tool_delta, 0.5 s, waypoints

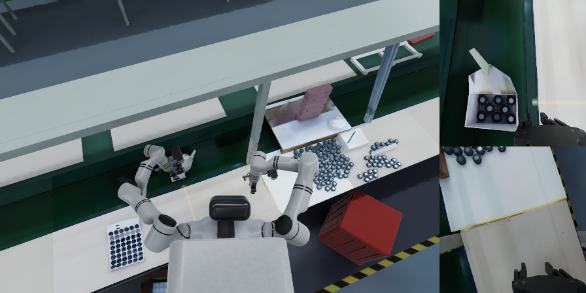R 144 1272 488, -1 100 0, 10 0 -100, 42. L -276 1301 574, 17 98 5, 38 -2 -93, 25. Camera 1409, -2 86 51, 100 2 0

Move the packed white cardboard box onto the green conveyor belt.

done
